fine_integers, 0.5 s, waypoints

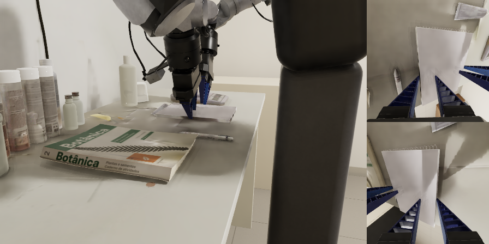R 238 -267 58, -1 40 -92, 1 -92 -40, 40. L 239 -142 53, 4 -40 -91, 2 -91 41, 41. Camera 15 656 244, 29 -92 -26, -95 -30 0
23756,-26687,5802,-27266,-219,103,3970,23932,-14218,5341,27237,343,566,4058

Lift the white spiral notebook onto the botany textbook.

25612,-21314,8469,-27111,-245,51,3813,25501,-10958,8470,26969,282,542,3799
